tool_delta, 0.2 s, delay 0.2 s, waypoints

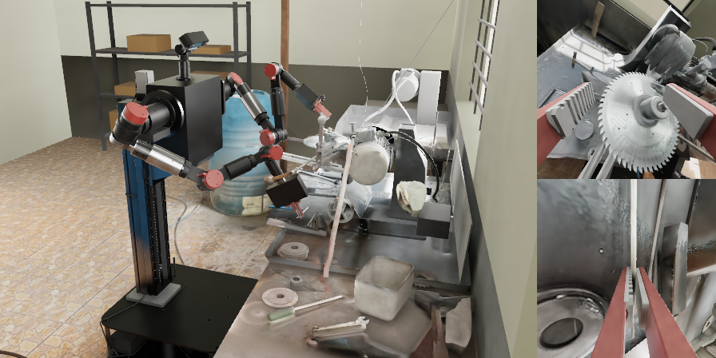R 127 817 1829, 48 88 1, 86 -46 -21, 4. L 247 476 2088, 73 63 -28, -3 -38 -92, 70. Camera 853, 0 34 94, 100 0 0

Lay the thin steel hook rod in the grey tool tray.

R500503511499501501496
